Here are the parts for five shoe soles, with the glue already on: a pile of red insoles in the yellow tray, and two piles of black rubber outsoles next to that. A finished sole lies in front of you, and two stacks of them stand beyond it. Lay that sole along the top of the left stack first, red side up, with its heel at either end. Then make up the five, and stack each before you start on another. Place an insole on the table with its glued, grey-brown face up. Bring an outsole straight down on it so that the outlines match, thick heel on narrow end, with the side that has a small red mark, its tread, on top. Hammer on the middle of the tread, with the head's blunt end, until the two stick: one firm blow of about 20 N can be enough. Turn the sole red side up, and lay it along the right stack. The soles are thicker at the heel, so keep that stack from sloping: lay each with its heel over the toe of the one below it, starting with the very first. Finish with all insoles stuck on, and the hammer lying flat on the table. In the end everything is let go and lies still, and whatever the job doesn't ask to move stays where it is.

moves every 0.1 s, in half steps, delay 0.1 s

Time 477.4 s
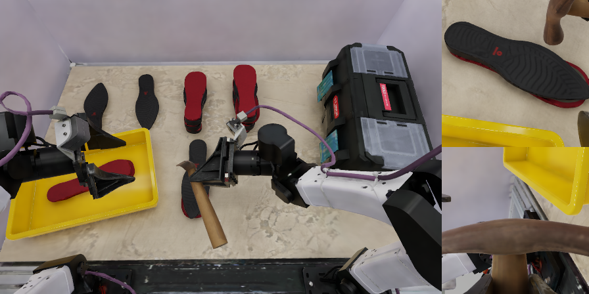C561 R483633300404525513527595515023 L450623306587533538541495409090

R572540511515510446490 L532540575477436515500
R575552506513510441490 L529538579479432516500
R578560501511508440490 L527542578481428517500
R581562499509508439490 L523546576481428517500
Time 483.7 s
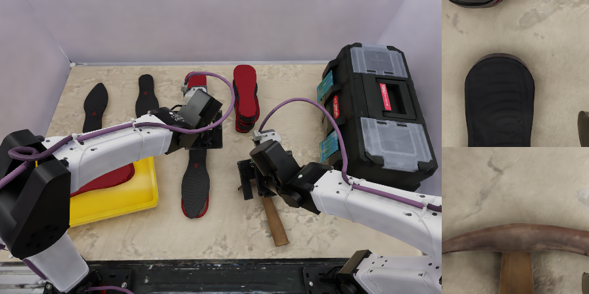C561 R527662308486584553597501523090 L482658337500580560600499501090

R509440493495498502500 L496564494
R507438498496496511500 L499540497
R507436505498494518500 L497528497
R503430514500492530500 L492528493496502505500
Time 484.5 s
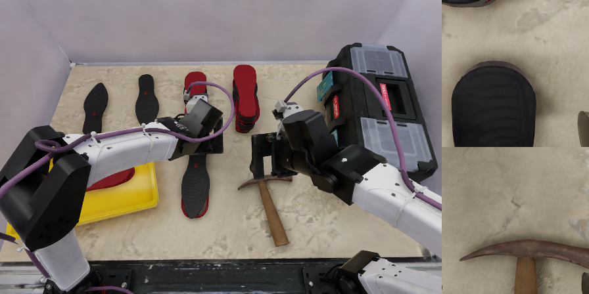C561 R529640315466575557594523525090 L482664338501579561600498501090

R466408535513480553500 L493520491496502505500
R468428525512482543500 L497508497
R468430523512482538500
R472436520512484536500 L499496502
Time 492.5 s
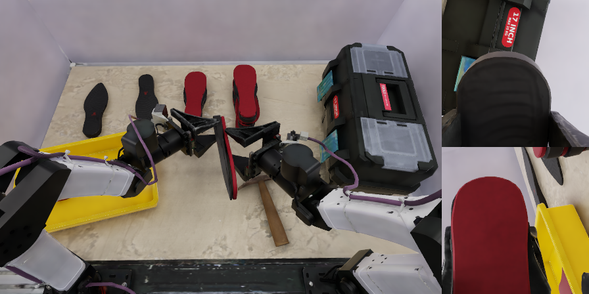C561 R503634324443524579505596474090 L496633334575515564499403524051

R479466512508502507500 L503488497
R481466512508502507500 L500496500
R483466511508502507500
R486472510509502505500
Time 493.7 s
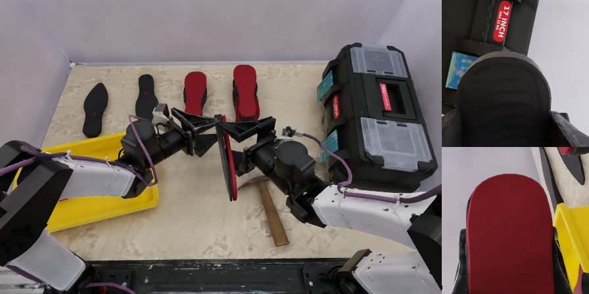C561 R500630326443519580502597478090 L497631334576512564497402521051

hold
hold
hold
hold
hold
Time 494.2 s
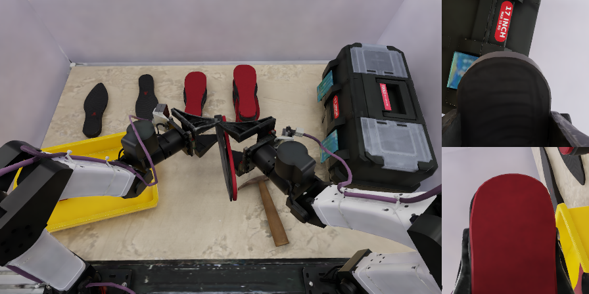C561 R500630326443519580502598478090 L497632333576513564498403522051

hold
hold
R503502499500500500460
R503502499500500500460
R502502501500500500460
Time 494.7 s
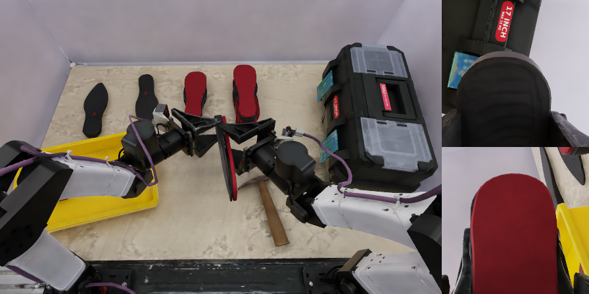C561 R500630326443520580503597478060 L497631333576512564497403522051

R502500501500500500460
R500498500500500500460
R501500498500500500460
L500500500502502501539
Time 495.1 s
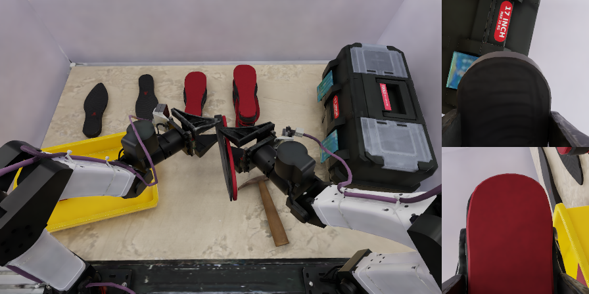C561 R500630326443520580503597478059 L497631333576512564497403522051

L500500500502502501539
L500500500502500501537
hold
hold
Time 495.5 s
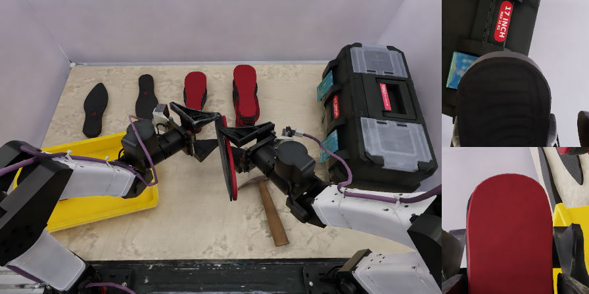C561 R500630326443520580503597478059 L497631333576512564497403522089

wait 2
R503500499 L494500500
R504498499 L489500500
R510498502 L477500498
R516496502 L465502496
R524496504 L450502492499502502500
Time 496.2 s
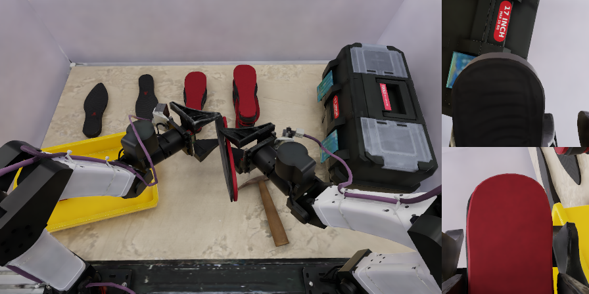C561 R501631326444520580503597477059 L496632333576512564498402522089

R530496506501498498490 L434498489501504503500
R526498518502496490490 L427488484505510508500
R520500526503494480490 L428484476510518514500
R513504545506492466490 L429488468511528523500
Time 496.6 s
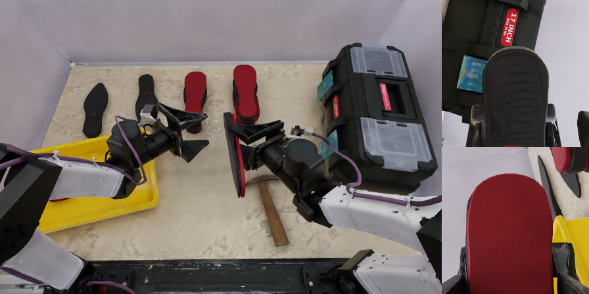C561 R507632328447522582504597476059 L486632334576513564500402520089

R507498562509490457490 L428502459512536532500
R501488579512488449490 L428512453510542538500
R500500583510488444490 L430512452510546542500
R502520582505488438490 L430506452512550543500
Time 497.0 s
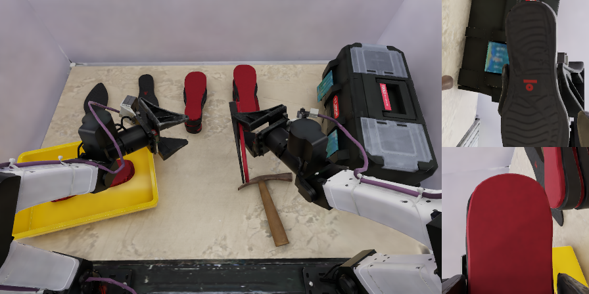C561 R510628339451527583523596482059 L473632332580521555518402512089

R506532579502488435490 L430506447512550543500
R510534578503488433490 L427514442510552542500
R513528581503490433490 L426520435507550541500
R515524582505490434490 L425522431505550540500
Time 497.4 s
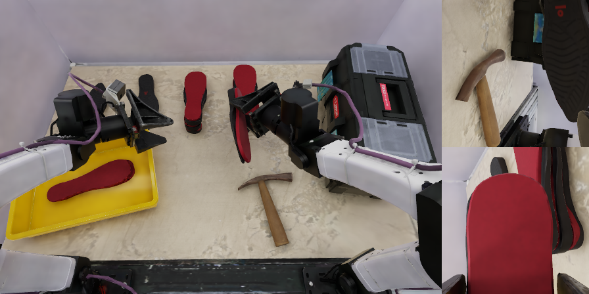C561 R510630351457538582549586486059 L462631331583535543541409496089

R518522585505492434490 L425526426503550539500
R522524587505494434490 L425532424499550538500
R524524587505496434490 L426536422498548535500
R526522586505496434490 L425530420498548535500
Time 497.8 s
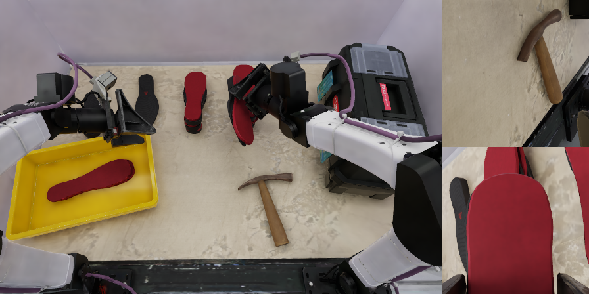C561 R511632364466546582571570490059 L450633328581550530557421478089

R528522587505496434490 L422526423499546538500
R530520587505496432490 L419524428501544539500
R532518588505496432490 L419524430503544539500
R533518586505496432490 L418526432501542539500
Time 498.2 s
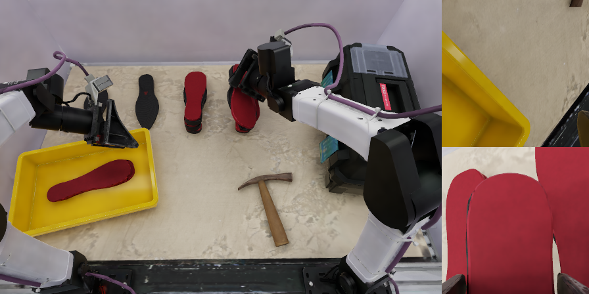C561 R513633377478550583588548494059 L438637323574564519565436460089

R533518586505498432490 L417524436503542539500
R534520582505498434490 L416522438503540539500
R533524580504498436490 L415522440503540539500
R530530564501498443490 L415522442502540541500
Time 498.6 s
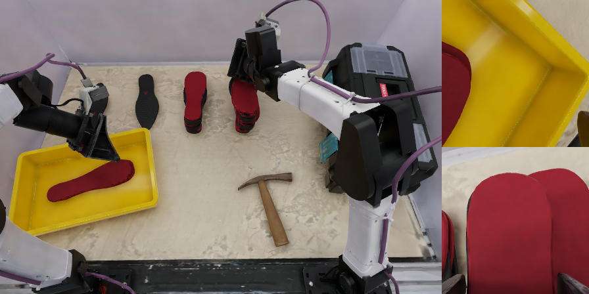C561 R516635390491551586597523497059 L426641319562577512568454443089

R526534552501498451490 L414520444502540541500
R523534532500498464490 L413520445505540540500
R516530521501500475490 L413520445505538540500
R512516515502500484490 L415522442505538540500
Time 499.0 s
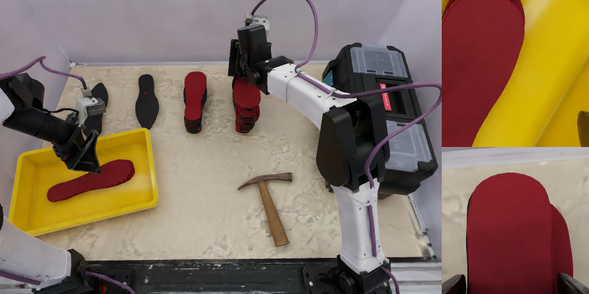C561 R518640396498552585600505499059 L413646316547588508563473428089

R508506513502500488490 L417524440505538540500
R506502513503500492490 L442514449502528529500
R503500514502500494490 L446512455503526527500
R502502513502500494490 L451510459503522522500
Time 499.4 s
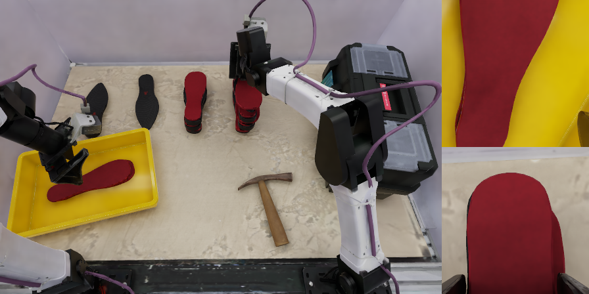C561 R519641396500552585600503499059 L402650313532594507554487417089

R502502513 L454512458503522522500
R502502511 L463506461500516517500
R502498507 L470504464499514515500
R503494503 L477502464498510512500
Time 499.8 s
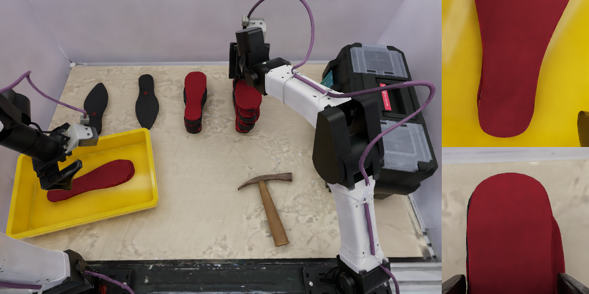C561 R519642397501552585600500499059 L396652311523597508547497412089

R501492503 L480504461497508509500
R500496500 L483504460497506508500
L484502462495506507500
L489500464494504504500
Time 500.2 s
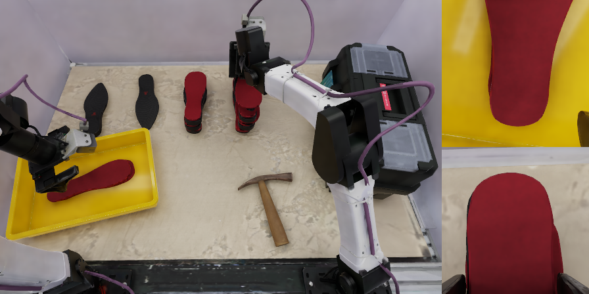C561 R519641397501551586600500499059 L392653310518598510542502409089

L491500465494504504500
L492502463494504504500
L495502460493502502500
L498498463494500500500
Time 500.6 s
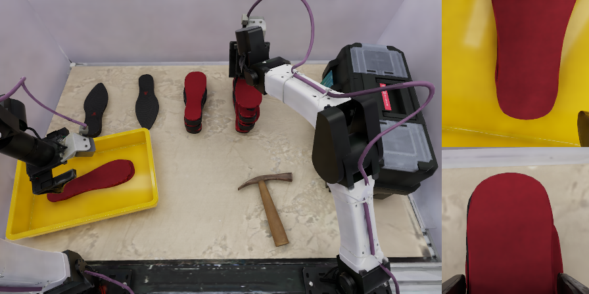C561 R519641397501551586600500499059 L390654310514598511539504408089

L502496465492498499500
L507498464491496497500
L507498464491496497500
L509498463491496497500
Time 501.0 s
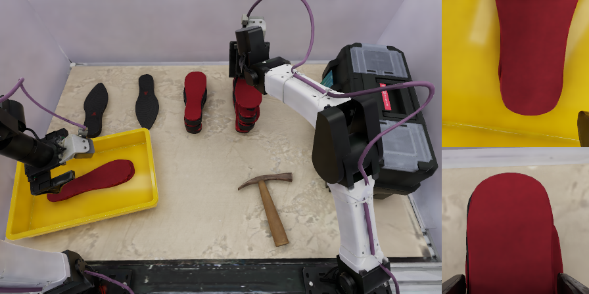C561 R519641397501551586600500499059 L390654310513598511538505408089

L508498465491496497500
L508498471491498497500
L507500481492498497500
L504502489494498498500
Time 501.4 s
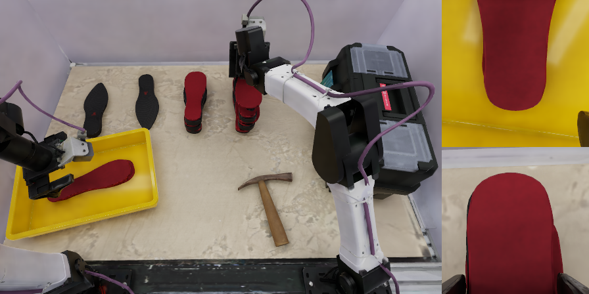C561 R519641397501551586600500499059 L390653306514599509539503408089

L501502496
hold
hold
hold
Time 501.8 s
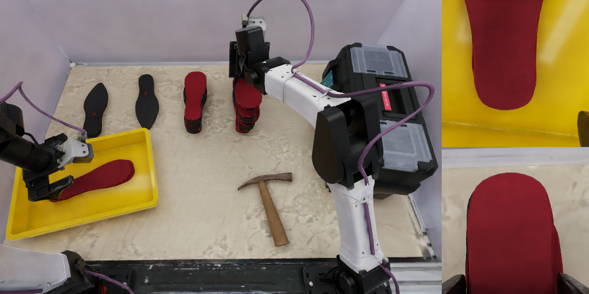C561 R519641397501552586600500499059 L391653305515599507539501408089

hold
R501504498
R500506500
R500516500
R500524500
R500528500499500502490
R502532501
R501530503
R501532504
R499530504
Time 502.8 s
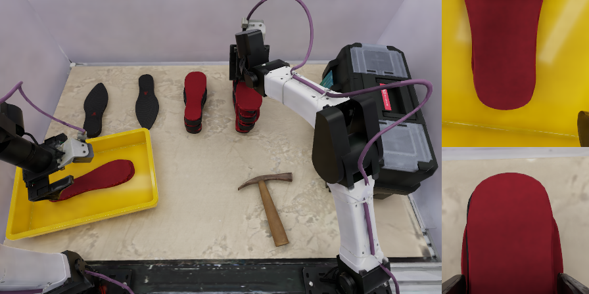C561 R519644397501552585600499499059 L391653305515599507539501408089

R498530506501502504490
R500530506
R500526506
R500526506
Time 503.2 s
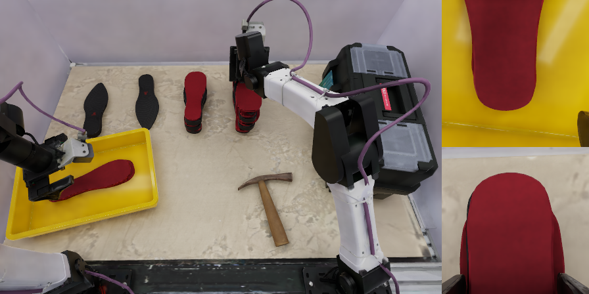C561 R519645397501552585600500499059 L391654305515599507539501408089

R501524504
R501524504
R501524504
R501524504
R501524504
